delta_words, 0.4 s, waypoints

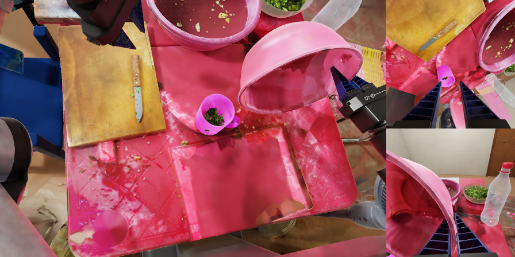R 406 436 281, -39 17 90, 92 3 40, 10. L -32 432 303, 32 94 12, 40 -25 88, 36. Camera 705, 18 95 27, 98 -18 0

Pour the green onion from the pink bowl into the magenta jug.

R right 13 down 18 away 7 tipnear 9 cw 2 close 10 L right 0 tipaway 0 close 1
